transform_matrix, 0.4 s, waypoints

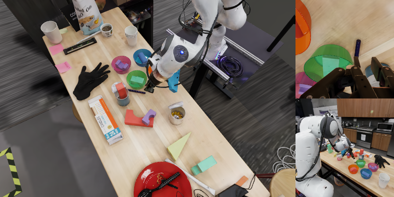R 578 -3 81, 24 -34 -91, 81 59 -1, 25. Camera 922 392 962, -30 -34 -89, -74 67 -1
matrix: -0.541 0.806 0.240 0.578 0.731 0.591 -0.341 -0.003 -0.416 -0.009 -0.909 0.081; gripper: 0.025

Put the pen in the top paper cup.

matrix: -0.532 0.812 0.241 0.592 0.737 0.584 -0.340 -0.021 -0.417 -0.003 -0.909 0.016
